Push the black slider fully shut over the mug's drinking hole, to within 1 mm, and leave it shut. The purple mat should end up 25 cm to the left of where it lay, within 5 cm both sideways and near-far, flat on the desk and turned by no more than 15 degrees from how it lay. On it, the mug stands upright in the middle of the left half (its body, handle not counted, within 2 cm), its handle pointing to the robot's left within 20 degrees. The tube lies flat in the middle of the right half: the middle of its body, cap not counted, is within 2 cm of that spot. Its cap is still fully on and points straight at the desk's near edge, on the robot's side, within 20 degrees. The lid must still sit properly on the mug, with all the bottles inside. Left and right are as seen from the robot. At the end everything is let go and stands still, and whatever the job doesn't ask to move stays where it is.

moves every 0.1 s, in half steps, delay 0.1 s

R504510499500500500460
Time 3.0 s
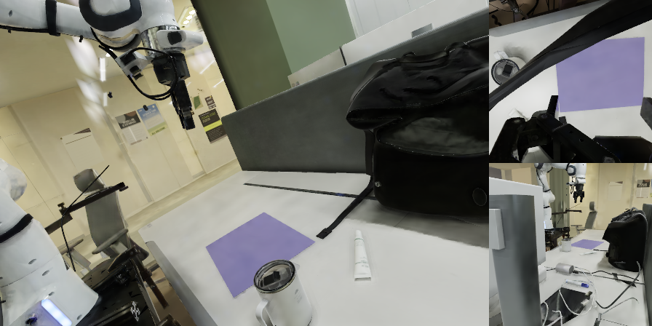C512 R464504401485599501470494595088e362406368

R508522497500500500460
R520552493500498497460
R530580491501498494460
R541614485503496493460
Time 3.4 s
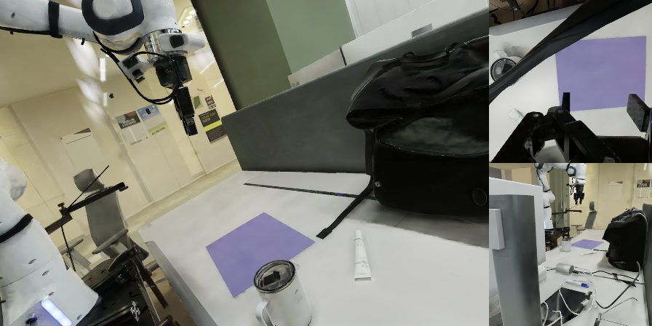C512 R465508401486599501470495595055e365406370

R549638479503494493461
R552650477503494493471
R556654479503494493481
R558654481503494493490
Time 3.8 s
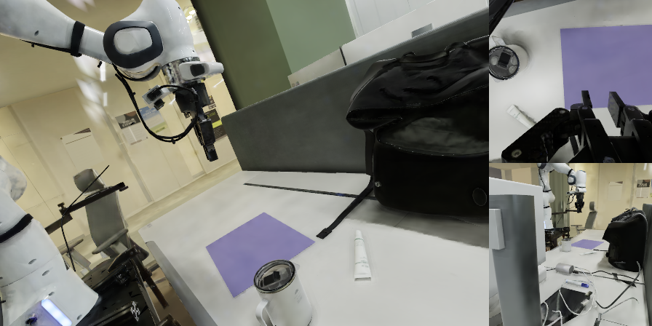C512 R472529398490600501468496595017e375407374

R560652481504494492500
R562652480504494492500
R562652477504494492500
R556652479503494493500
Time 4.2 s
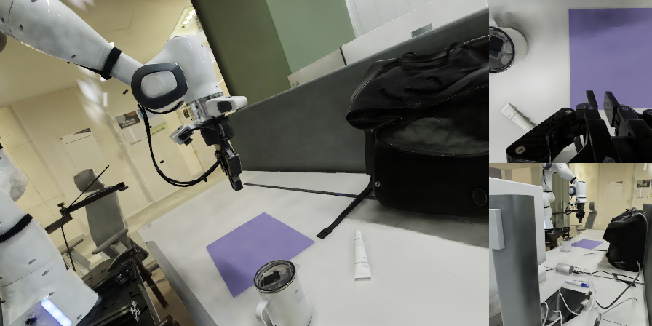C512 R478548396494600502465496594016e388412379

R554650483503494493500
R546644492502496496500
R538640498
R530636501
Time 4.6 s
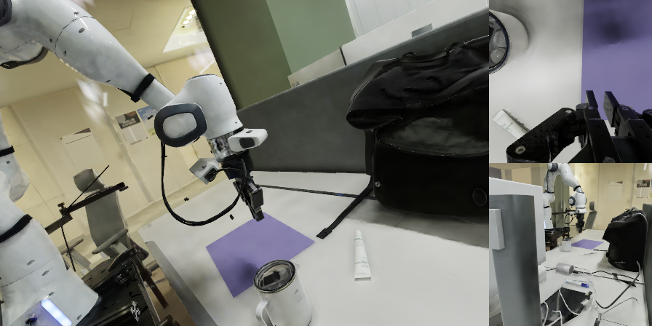C512 R482570393497600502464497593016e404420385

R527636503
R524630502
R522624504
R522598504
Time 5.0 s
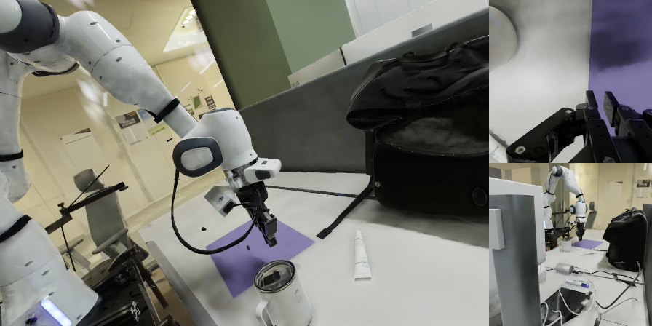C512 R483589393496600502463497593016e417431388

R522574504
R522542504
R522520504
R520504503
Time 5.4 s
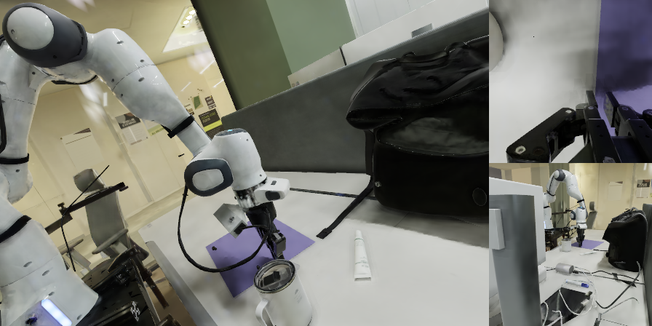C512 R484600393496600501463497593016e424440389

R517500503
R514498502
R511500502
R508500501
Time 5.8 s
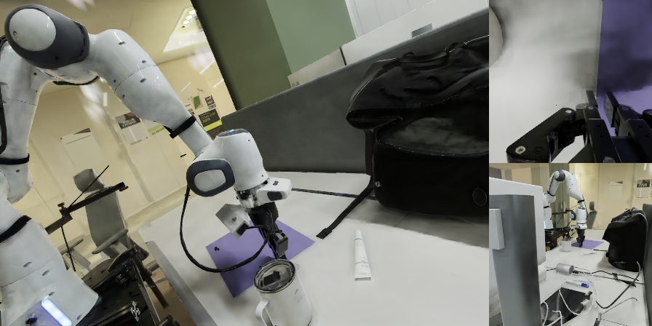C512 R485600394497600502463497593016e424441389

R506502501
hold
hold
hold
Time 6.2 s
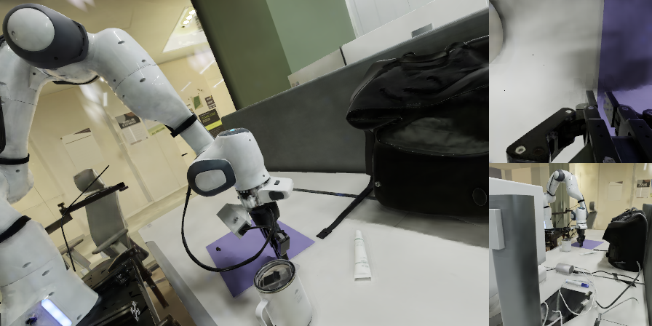C512 R486600394497600503463496593016e425441388

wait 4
R501504502
R501512504
R501516504500502500500
R501518504
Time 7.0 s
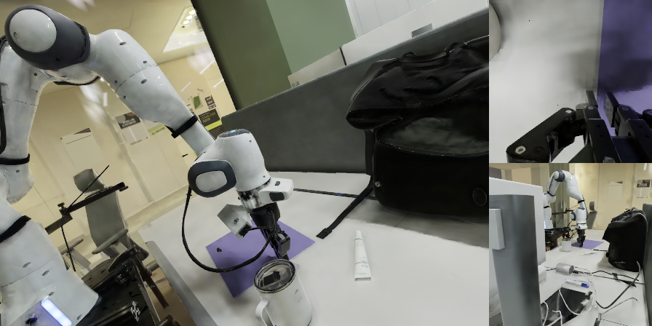C512 R486601394497600503463496593016e425441388

R500518503
R501516502
R501516502
R501514502
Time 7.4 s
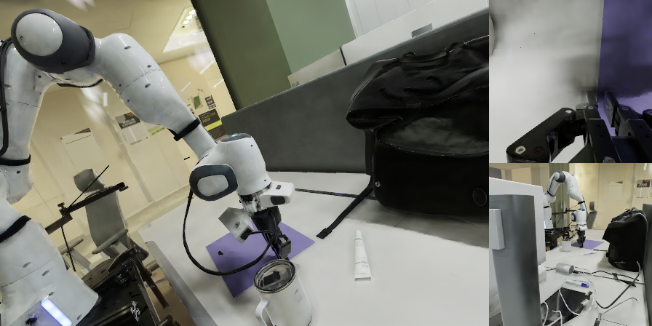C512 R486604394497600503463496593016e426443388

R501514502
R501516502
R501516502
R501516502
R500516500
R500516500
R500516500
R500516500
R500516500
R500516500
R500516503
R496514505
R490514510
R483514514
R477512519
R469512522
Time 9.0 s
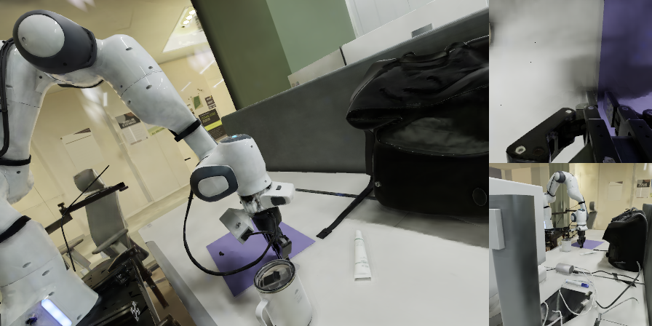C512 R486604395498600504463496593016e427444388

R462510522501502504500
R454510525
R449510529500502507500
R445508530500500507500
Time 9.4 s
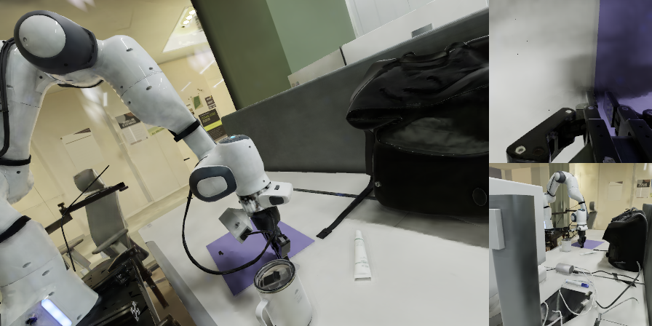C512 R486604397499600505463495593016e426444389

R442508532499500508500
R440508533497502507500
R440508536497502507500
R438508537497504507500
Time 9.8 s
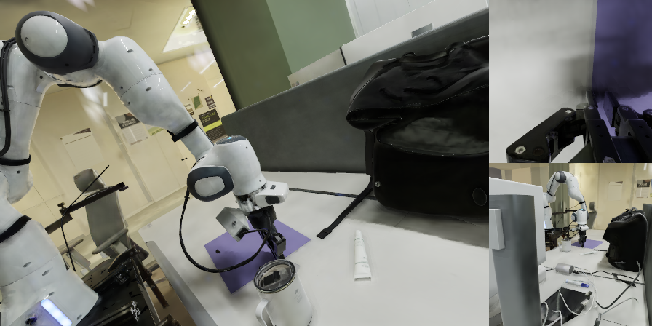C512 R483604401498600505462495592016e426443390

R440508536497504507500
R440508536497504507500
R441508535499504506500
R441508535499504506500
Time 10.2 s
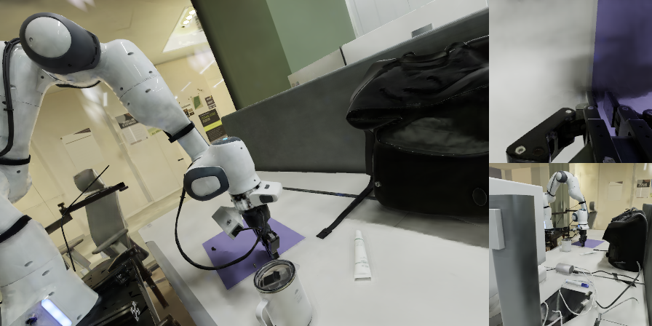C512 R479604405498600505462495592016e424442393

R441508535497506507500
R443508534497506507500
R441508535497504507500
R441508535497504507500
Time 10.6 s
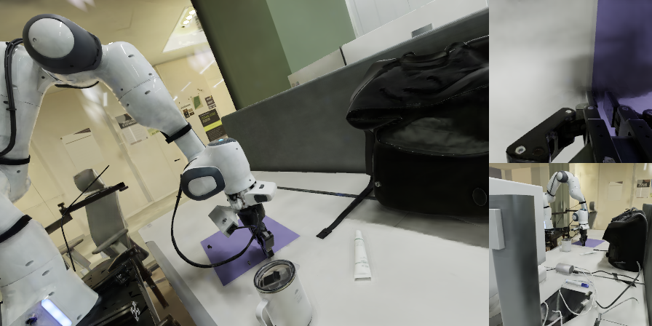C512 R476604410498600505462494592016e423442395

R443508534496504505500
R442508532496504505500
R442508532496504505500
R442508532497504507500
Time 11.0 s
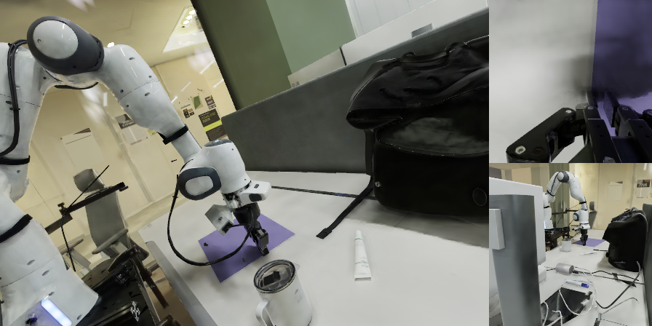C512 R473604415498600505462495592016e422441398

R443508531497504507500
R443508531497504507500
R443508531497506507500
R443508531497506507500
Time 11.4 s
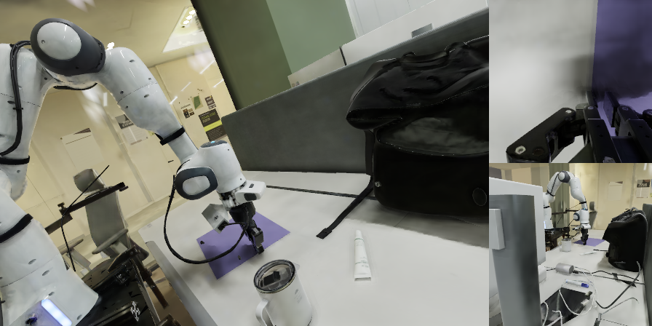C512 R469604420498600505462494592016e420441400

R443508531498504504500
R443508531496504505500
R443508531496504505500
R443508531496504505500
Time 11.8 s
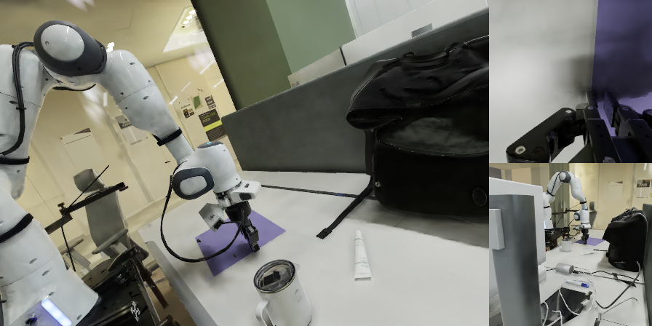C512 R466604424498600505462494592016e419441403

R445508530496504505500
R447508528497504507500
R448508527497504507500
R448508527497504507500
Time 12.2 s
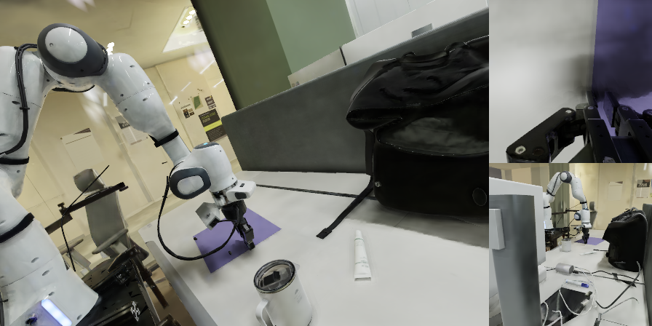C512 R462604429498600505462494592016e417440406

R448508527496504505500
R447508528496504505500
R447508528496504505500
R447508528496506505500
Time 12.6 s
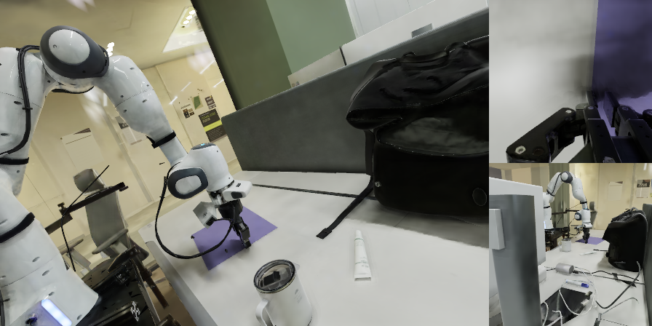C512 R459604434498600505462494592016e415440408

R447508526496506505500
R449508525496504505500
R450508523496504505500
R450508523496504505500
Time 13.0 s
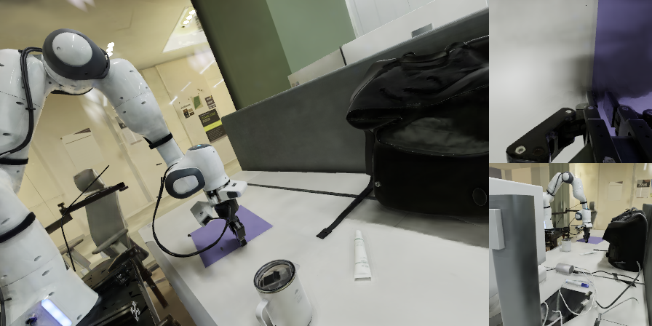C512 R456604438498600505462494592016e413440410

R450508523496504505500
R450508526496504505500
R450508526496504505500
R451508525496504505500
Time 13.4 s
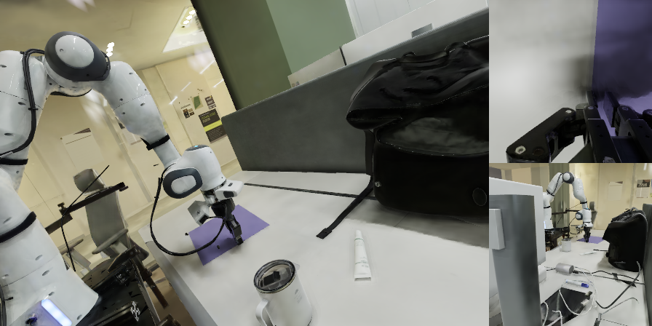C512 R453604442498600505462494592016e412440413

R454508521496504505500
R455508520496506505500
R461508514496506505500
R464508508496504505500
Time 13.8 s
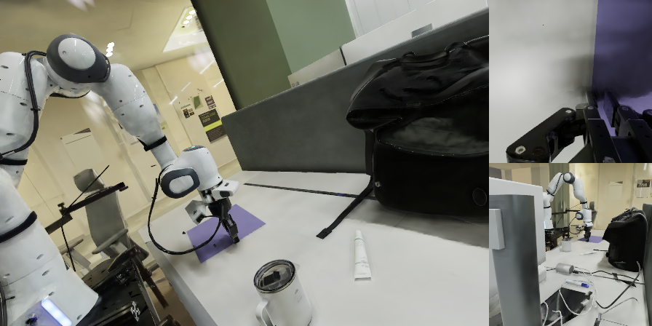C512 R449604447498600506462494592016e410440415

R471500501496504505500
R478494496496504505500
R484472492496504505500
R489452488496504505500
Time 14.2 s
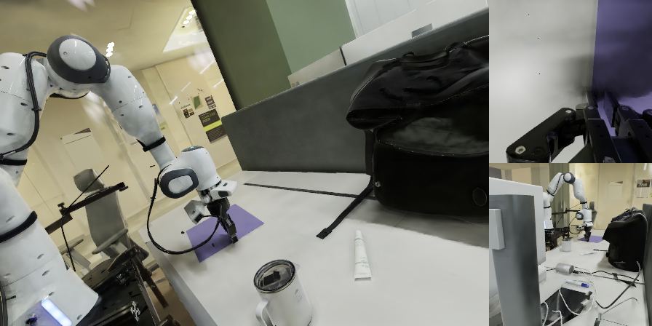C512 R448604448497600506462494592016e409440416

R482424471495504503500
R473398455494504502500
R452386436492504499500
R434382425492504499500
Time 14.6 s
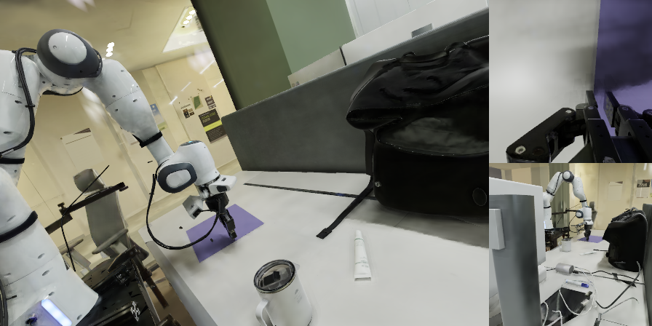C512 R449596444498600505462495592016e404434413

R425394426492504499500
R424406432492504499500
R436428445493504500500
R448444459494504502500
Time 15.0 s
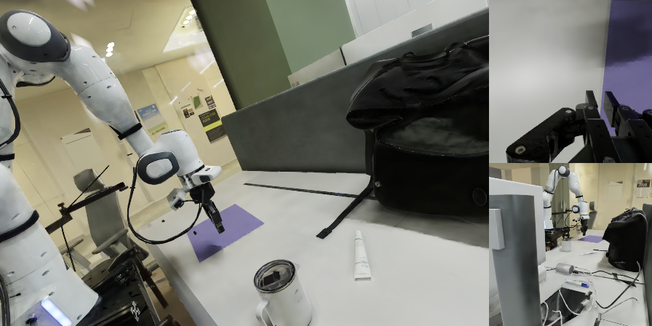C512 R443586437501600502462499593016e395424409

R462462471495504503500
R472474478498504504500
R476482483
R480486485
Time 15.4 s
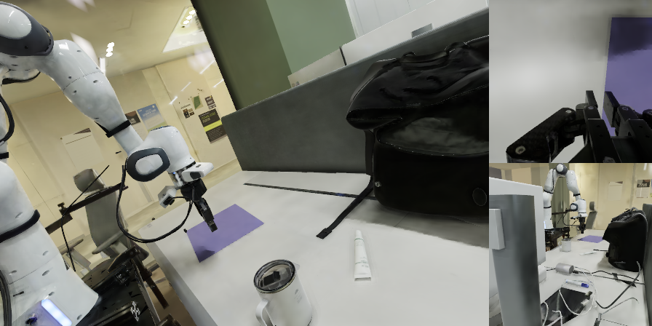C512 R440581434502600501463500593016e390420406

R481488487
R482488488
R486488491
R490488493
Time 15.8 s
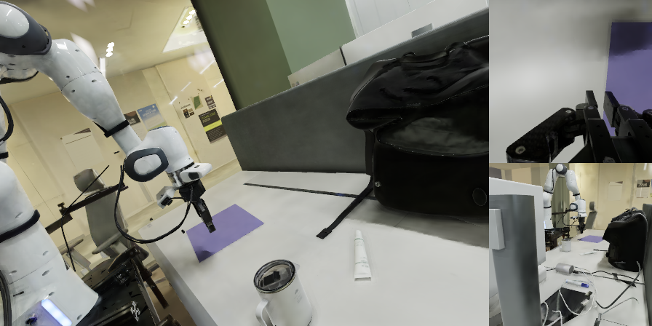C512 R439581433501600500463500593016e389419405

R495492496
R497496500
hold
hold
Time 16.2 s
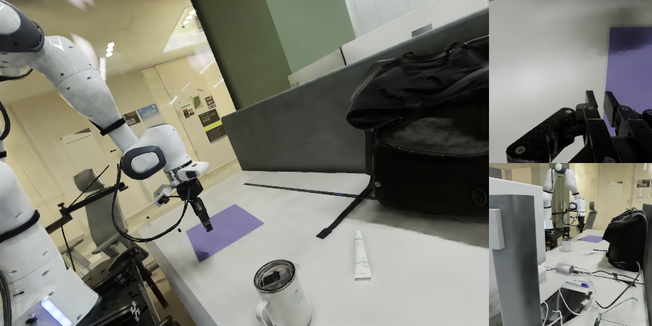C512 R438579433500600500464500593016e388418403

R501504502
R501504502
R501504502
R501504502
R503504500
R503504500
R503504500
R503504500
R503504500
R503504500
R503504500
R504502502
R504502502
R504500502
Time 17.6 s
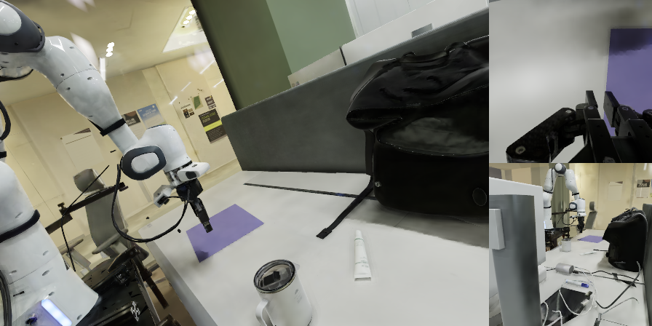C512 R437580432500600500464500593016e388418403

hold
hold
hold
hold
R504498492500494500540
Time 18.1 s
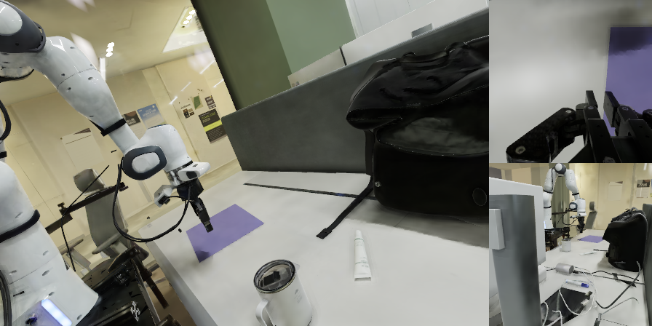C512 R438580433500600500464500593016e388418404

R509494481500488500540
R520486456500474500540
R531478431500460500540
R544466397500444500540
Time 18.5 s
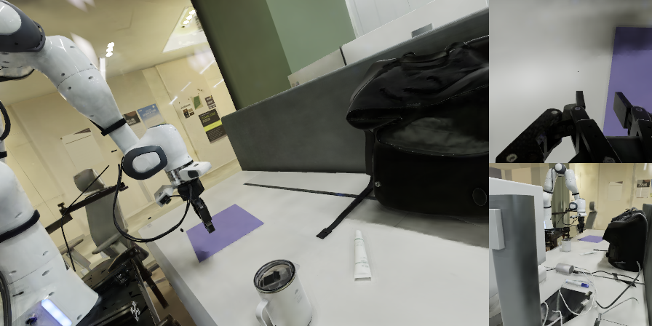C512 R440580431500600499459501591043e389418402

R549454376501434502540
R550450363501428502531
R548448362502428503522
R546456361504432502513
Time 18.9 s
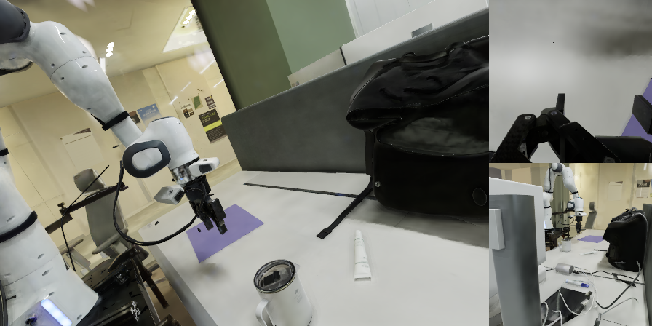C512 R449577413501600498434502575080e392416394

R544466365504436502500
R545478367504442502500
R544488370502446503500
R552494374501448502500
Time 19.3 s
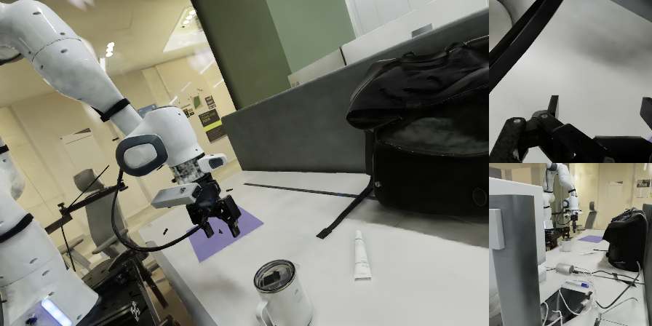C512 R458573392501600499415501553088e394415384

R556498376503450500500
R561504375501450502500
R562510374502450503500
R558512389502454503500
